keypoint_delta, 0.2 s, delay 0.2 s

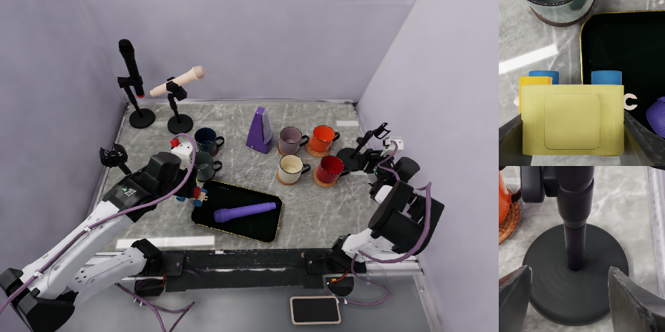R 461 737 496, -6 22 97, 100 1 6, 52. L -183 671 342, 21 69 70, 96 0 -29, 52. Camera 858, 2 86 51, 100 -2 0

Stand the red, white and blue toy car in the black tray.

R500500500504500500495500500 L564485514480494515507495501
